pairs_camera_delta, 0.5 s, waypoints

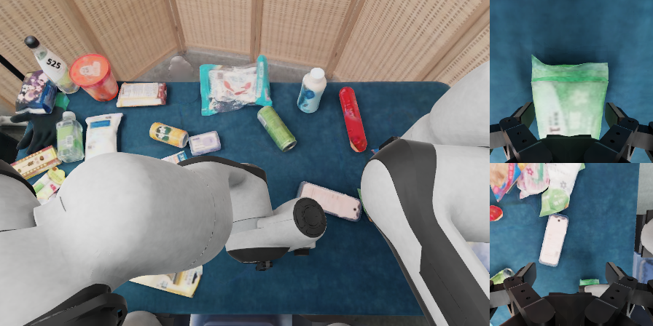R 261 55 569, 0 40 92, -7 91 -40, 85. L 28 213 796, -25 37 89, 0 92 -38, 85. Camera 839, 0 -38 -92

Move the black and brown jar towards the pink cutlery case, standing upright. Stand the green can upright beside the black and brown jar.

R: position x=-3 y=-7 z=+9 rotation rx=+0.6 ry=-0.9 rz=-3.2 | L: position x=-6 y=-24 z=-57 rotation rx=+0.3 ry=-0.2 rz=+0.5 grip=-1
